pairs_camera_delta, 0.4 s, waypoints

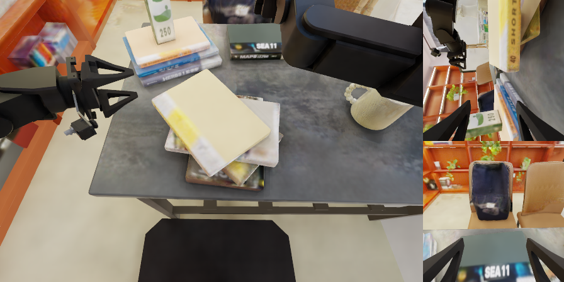R 157 -335 415, 5 -74 67, 100 4 -2, 79. L -167 -114 383, 90 -24 37, -20 53 82, 56. Base. Camera 387, 0 -47 -88

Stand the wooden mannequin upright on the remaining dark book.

R: position x=+53 y=+0 z=+6 rotation rx=+3.4 ry=+2.3 rz=+4.9 grip=+1 | L: grip=-1 | base forward=+0 left=+0 turn_left=+0.0
